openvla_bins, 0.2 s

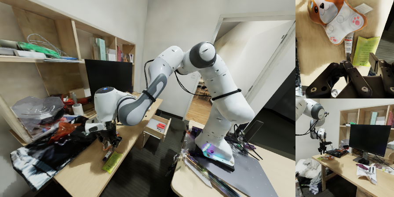R -214 277 469, -12 91 39, 97 19 -17, 43. Camera 554, 12 -90 -42

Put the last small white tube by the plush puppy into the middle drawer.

124 131 124 128 128 127 125
